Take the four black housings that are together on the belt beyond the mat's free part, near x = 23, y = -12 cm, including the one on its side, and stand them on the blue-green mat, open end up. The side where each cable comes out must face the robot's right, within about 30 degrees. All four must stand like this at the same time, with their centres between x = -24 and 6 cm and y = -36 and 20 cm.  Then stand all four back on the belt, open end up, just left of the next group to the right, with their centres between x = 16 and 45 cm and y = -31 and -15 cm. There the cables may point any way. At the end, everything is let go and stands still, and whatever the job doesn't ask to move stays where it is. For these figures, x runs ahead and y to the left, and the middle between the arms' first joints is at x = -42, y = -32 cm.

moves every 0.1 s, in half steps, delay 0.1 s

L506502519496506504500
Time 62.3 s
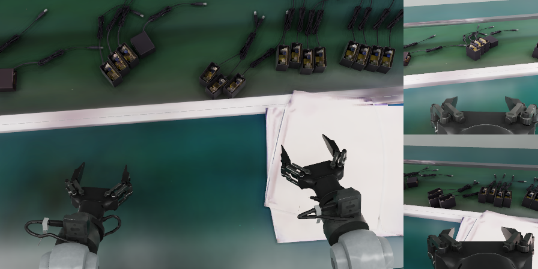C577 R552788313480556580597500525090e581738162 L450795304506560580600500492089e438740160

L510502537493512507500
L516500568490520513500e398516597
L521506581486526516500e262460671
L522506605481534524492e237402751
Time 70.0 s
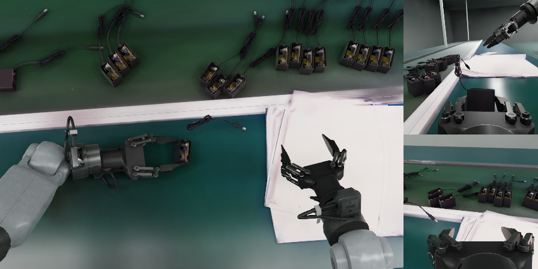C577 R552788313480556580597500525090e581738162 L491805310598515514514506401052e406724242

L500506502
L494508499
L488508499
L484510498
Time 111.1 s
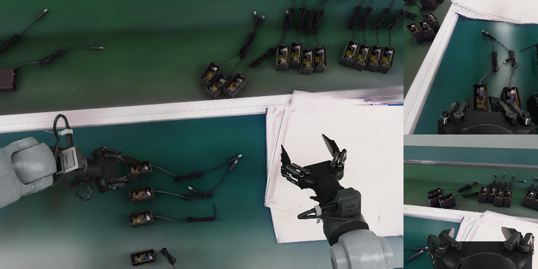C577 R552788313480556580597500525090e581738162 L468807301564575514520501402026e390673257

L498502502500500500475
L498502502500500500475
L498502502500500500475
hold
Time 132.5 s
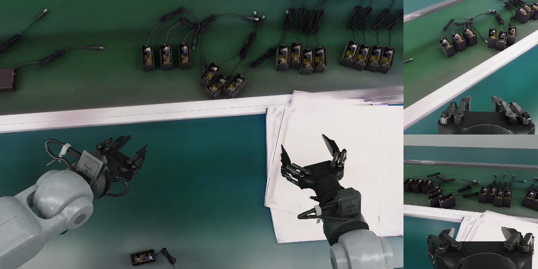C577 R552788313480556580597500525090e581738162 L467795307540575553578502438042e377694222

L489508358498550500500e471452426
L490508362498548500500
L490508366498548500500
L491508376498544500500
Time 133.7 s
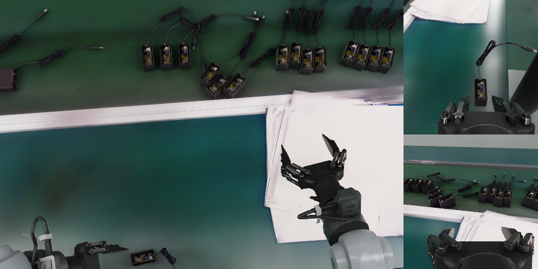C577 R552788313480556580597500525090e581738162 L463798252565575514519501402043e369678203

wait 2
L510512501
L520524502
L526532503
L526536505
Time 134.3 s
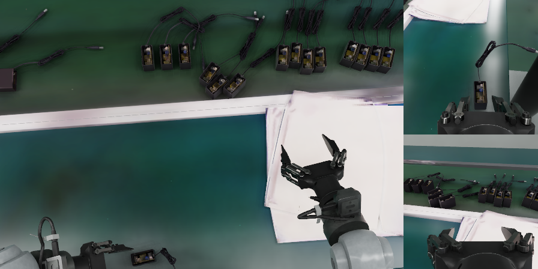C577 R552788313480556580597500525090e581738162 L467802252565575514519501402043e370681205

L522532505
L514524504
L504514502500500500460
L500506502500500500460
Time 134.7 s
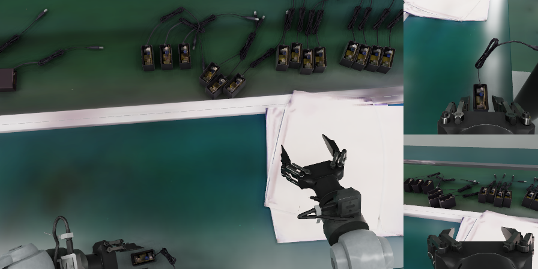C577 R552788313480556580597500525090e581738162 L471807253565575514519501402030e371686209

L498502502500500502470
L498502502500500502475
L498502502500500500475
L498502502500500500475
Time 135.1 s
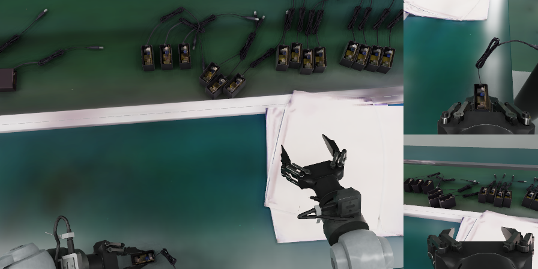C577 R552788313480556580597500525090e581738162 L471807253565575514519501402026e371686209

hold
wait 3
L498484500
L498466500
L504432504
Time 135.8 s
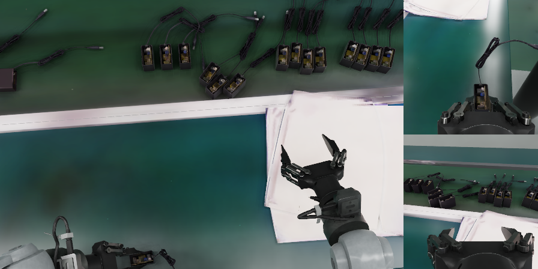C577 R552788313480556580597500525090e581738162 L469805252564576513519501402026e370683207

L507410507
L505402541502488498490
L503404573502476498490
L499438611504464498490
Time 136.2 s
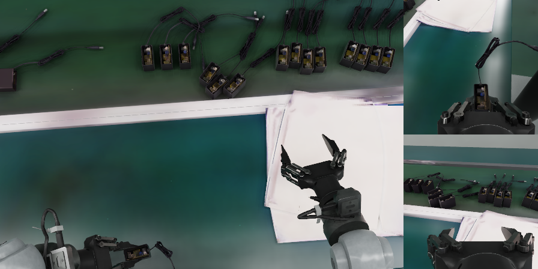C577 R552788313480556580597500525090e581738162 L469787260562576518528500404026e369678204

L494474634504454498490
L491494642502452498490
L487496643502452500490
L487496643504452500490e517560542
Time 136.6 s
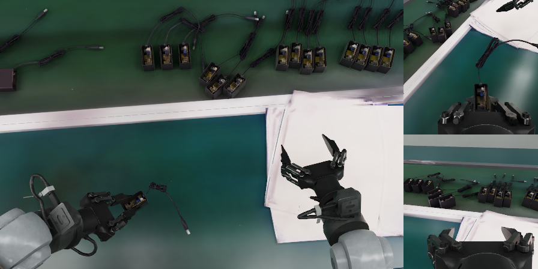C577 R552788313480556580597500525090e581738162 L467785288552576539561500420026e371683210

L489494644504454500490e523566545
L487498639502452498490
L487494643502450498490
L485498641502452500490
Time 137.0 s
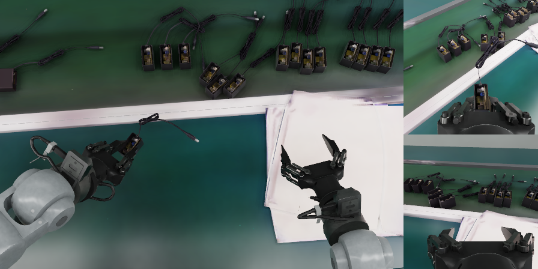C577 R552788313480556580597500525090e581738162 L464785317534576556585501447026e377696221

L485496643502452500490
L483494645502450498490
L483492645502450498490
L481502641502450500490e580536592
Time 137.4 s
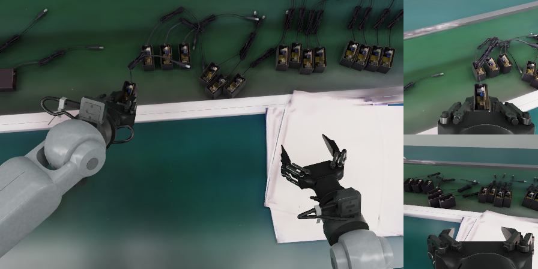C577 R552788313480556580597500525090e581738162 L461785346512576564598501480026e390709237

L482510639502452500490e587526595
L483546595502468502490
L485578555500480500490
L484588518498490500490
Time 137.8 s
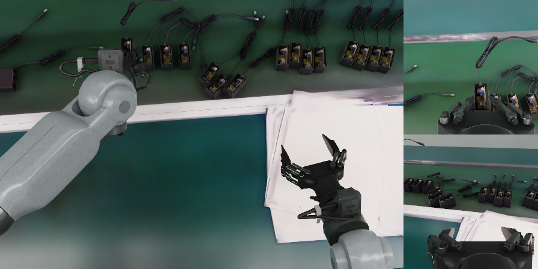C577 R552788313480556580597500525090e581738162 L460793367496575566600501505026e404715250

L491576505
L492556501
L496540500
L496522502
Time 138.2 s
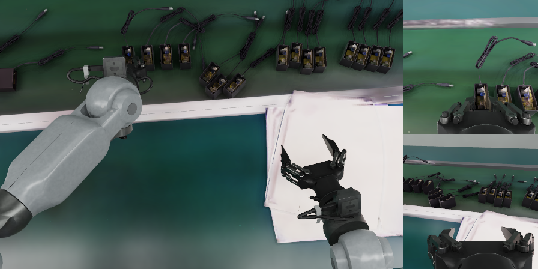C577 R552788313480556580597500525090e581738162 L459805367495575566600501506026e409719251

L498512500
L502504502
Le499492506
Le497492506
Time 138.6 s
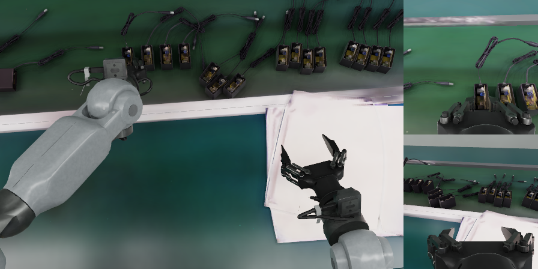C577 R552788313480556580597500525090e581738162 L459806368495575566600501506026e410719252

hold
hold
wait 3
L498502498500500500514
L498502498500500502514
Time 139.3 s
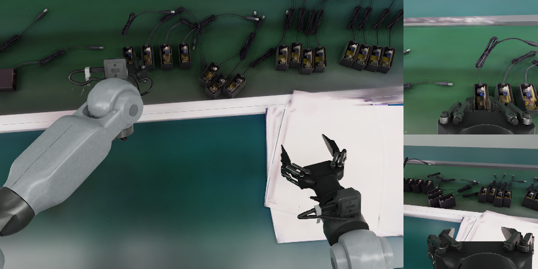C577 R552788313480556580597500525090e581738162 L459807367495575566600501506027e410719252

L498502498500500502511
L502496502
L502496502
L502496502
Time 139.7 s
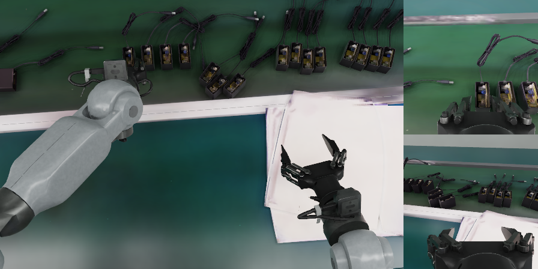C577 R552788313480556580597500525090e581738162 L458807367495575566600502506038e409718252

L502498502
L503482490
L503466476
L505448458
L511436445
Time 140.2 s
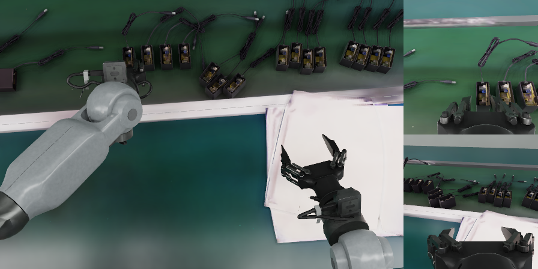C577 R552788313480556580597500525090e581738162 L458801362494575566600503507038e406717249

L514434447
L516440454
L510456465
L509468475
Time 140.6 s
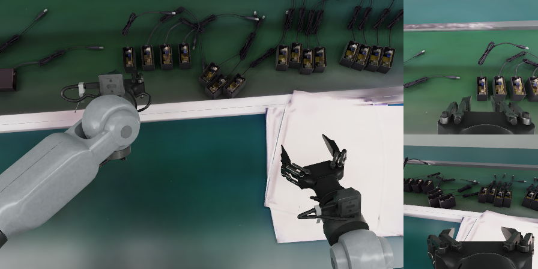C577 R552788313480556580597500525090e581738162 L459790353494575566600502506038e399715245

L504484486
L503494494e494490501
hold
hold
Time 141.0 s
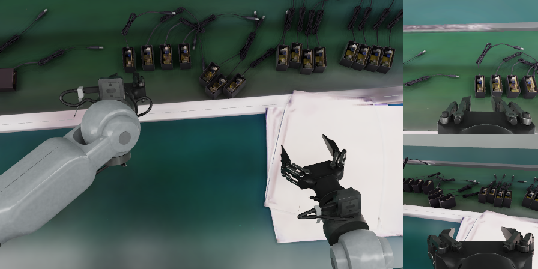C577 R552788313480556580597500525090e581738162 L460788351495575566600502506038e397713244

hold
hold
hold
hold
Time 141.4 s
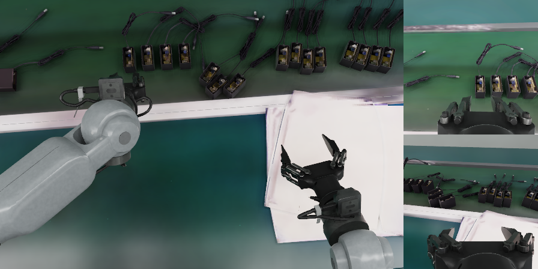C577 R552788313480556580597500525090e581738162 L460788351495575566600502506038e397713244

hold
hold
hold
hold
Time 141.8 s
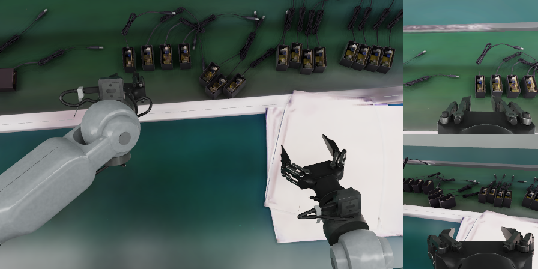C577 R552788313480556580597500525090e581738162 L460788351495575566600502506038e397713244

hold
hold
hold
hold
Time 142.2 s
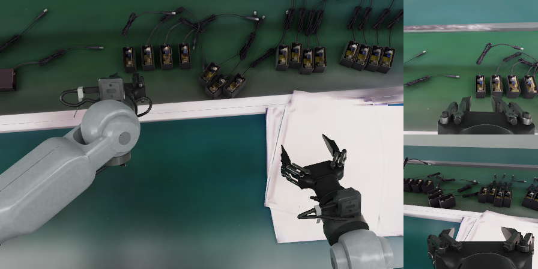C577 R552788313480556580597500525090e581738162 L460788351495575566600502506038e397713244

done
